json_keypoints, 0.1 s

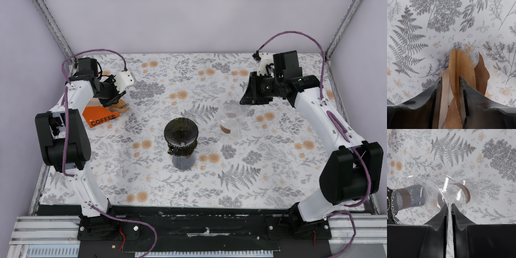R 370 -140 203, 47 57 -67, 37 -82 -44, 5. L 467 328 88, 48 -36 -80, -84 -45 -30, 22. Camera -160 11 953, 49 2 -87, 0 -100 -2
{"right": {"points": [313.7, -209.2, 283.5, 365.4, -130.0, 208.5, 374.6, -150.4, 197.5]}, "left": {"points": [409.7, 370.9, 184.1, 449.9, 318.5, 81.8, 485.0, 337.5, 94.3]}}

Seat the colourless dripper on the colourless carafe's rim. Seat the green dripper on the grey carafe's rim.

{"right": {"points": [312.8, -209.9, 281.3, 359.8, -121.5, 210.5, 377.9, -163.0, 188.5]}, "left": {"points": [410.0, 370.9, 184.2, 459.5, 323.5, 85.1, 476.3, 332.6, 91.2]}}
